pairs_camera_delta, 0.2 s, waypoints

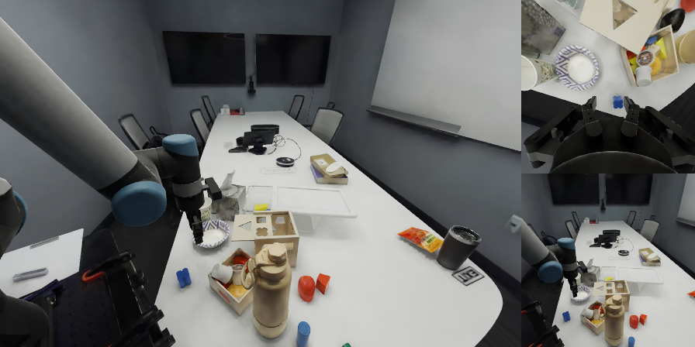R -199 183 600, -1 89 46, 46 41 -79, 56. Camera 592, 0 -89 -45

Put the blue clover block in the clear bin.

position x=-40 y=+41 z=-36 rotation rx=-0.1 ry=-3.0 rz=-2.3 grip=+2
